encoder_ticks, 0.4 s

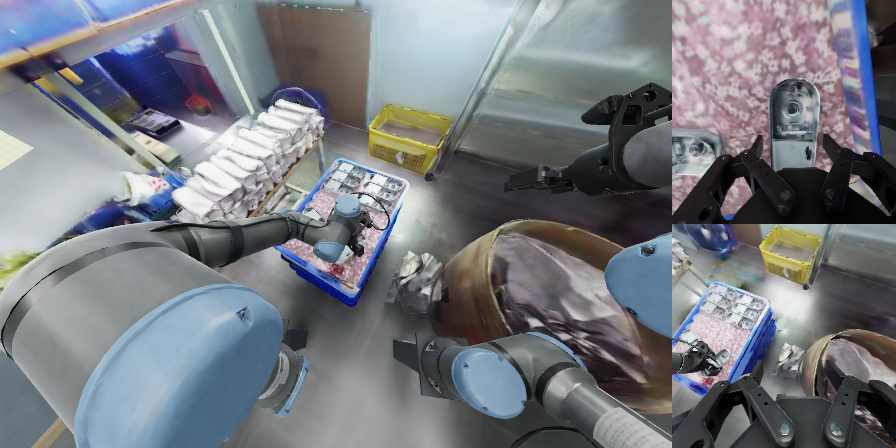R joints -73 -54 -112 -77 82 15, 371 -368 419, 47 0 -88, 0 -100 0, 87. L joints -110 -103 -127 -39 90 21, 372 26 17, 0 0 -100, -67 -74 0, 88. Camera 66 -1 761, 49 11 -87, 10 -99 -7
1215,1434,770,1173,2986,2213,87,792,874,602,1599,3072,2286,88

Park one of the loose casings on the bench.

1215,1434,770,1173,2986,2213,87,792,867,600,1607,3072,2286,88
